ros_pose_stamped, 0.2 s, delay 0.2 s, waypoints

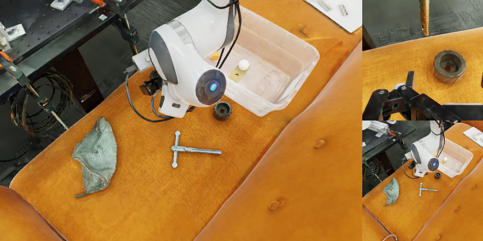R 267 167 89, -66 20 -72, 26 97 3, 87. Camera 626 -137 729, -29 33 -90, 75 66 0
pose: {position: {x: 0.2674, y: 0.1675, z: 0.0885}, orientation: {x: -0.117, y: -0.920, z: -0.062, w: 0.369}}
gripper: {position: 0.0870}

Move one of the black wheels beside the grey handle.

pose: {position: {x: 0.2716, y: 0.1799, z: 0.0680}, orientation: {x: -0.152, y: -0.905, z: -0.073, w: 0.391}}
gripper: {position: 0.0869}
